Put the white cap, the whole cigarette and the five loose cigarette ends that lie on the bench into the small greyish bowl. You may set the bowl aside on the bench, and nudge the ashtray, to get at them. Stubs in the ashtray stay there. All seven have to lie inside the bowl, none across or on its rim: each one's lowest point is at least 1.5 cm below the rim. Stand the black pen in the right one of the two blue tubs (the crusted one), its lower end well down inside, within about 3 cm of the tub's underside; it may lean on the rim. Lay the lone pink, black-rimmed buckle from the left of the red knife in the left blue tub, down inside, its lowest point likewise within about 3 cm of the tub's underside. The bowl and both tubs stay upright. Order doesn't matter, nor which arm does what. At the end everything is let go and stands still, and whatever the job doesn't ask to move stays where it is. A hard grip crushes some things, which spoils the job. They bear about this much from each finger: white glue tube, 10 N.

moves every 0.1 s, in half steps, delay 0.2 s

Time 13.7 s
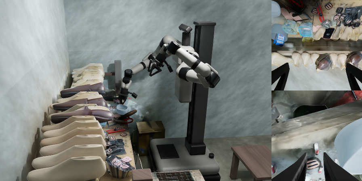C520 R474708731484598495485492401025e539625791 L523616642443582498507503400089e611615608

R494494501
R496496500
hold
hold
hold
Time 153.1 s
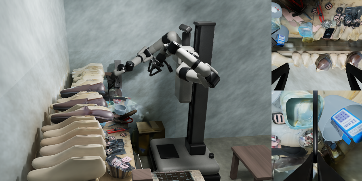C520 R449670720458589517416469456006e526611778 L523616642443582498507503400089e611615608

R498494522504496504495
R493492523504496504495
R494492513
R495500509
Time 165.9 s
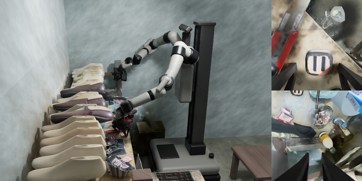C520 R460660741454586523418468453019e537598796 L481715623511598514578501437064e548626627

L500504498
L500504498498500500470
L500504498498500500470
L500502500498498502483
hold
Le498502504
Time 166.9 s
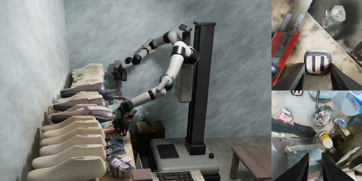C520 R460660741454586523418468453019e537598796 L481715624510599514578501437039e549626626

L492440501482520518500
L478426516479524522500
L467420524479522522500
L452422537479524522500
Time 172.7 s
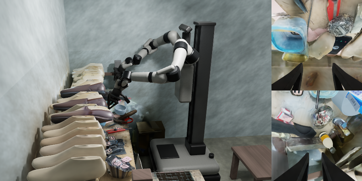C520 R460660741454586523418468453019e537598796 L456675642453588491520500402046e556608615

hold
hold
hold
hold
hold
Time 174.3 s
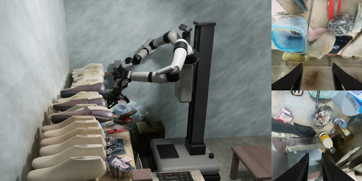C520 R460660741454586523418468453019e537598796 L456674642453588491520501402046e556608615

done
